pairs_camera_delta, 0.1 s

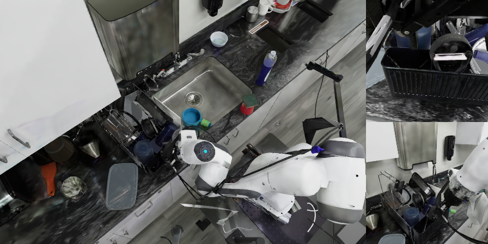R -41 142 1179, -33 13 93, 64 -69 33, 88. Camera 1491, 0 -46 -89

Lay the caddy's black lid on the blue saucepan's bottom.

position x=-4 y=-3 z=+15 rotation rx=-0.3 ry=-0.3 rz=+0.1 grip=-1
